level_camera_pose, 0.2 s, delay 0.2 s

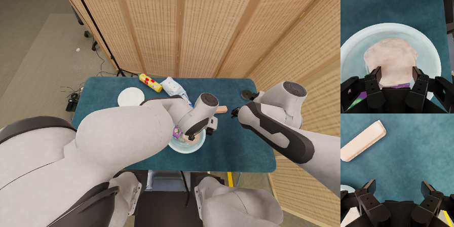R 394 662 215, 0 100 -1, 87 0 -50, 84. L 122 721 162, -6 99 -16, -30 -17 -94, 58. Camera 846, -1 93 37, 100 1 0
R598666304500600499587500450084 L530680290494599484470483406058

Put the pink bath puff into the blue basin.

R598666304500600499587500450085 L531663290496599483470483406058
